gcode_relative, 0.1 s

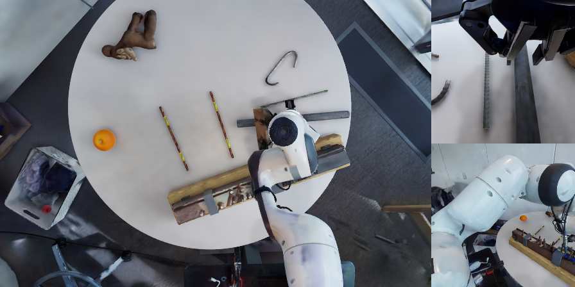R 704 -22 25, 4 -30 -95, -99 -15 0, 45. Camera 757 231 1100, -13 1 -99, 1 -100 -1

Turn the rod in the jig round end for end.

G91 G1 X-0.4 Y0.1 Z22.3 A0.6 B0.0 C0.2 S44.0
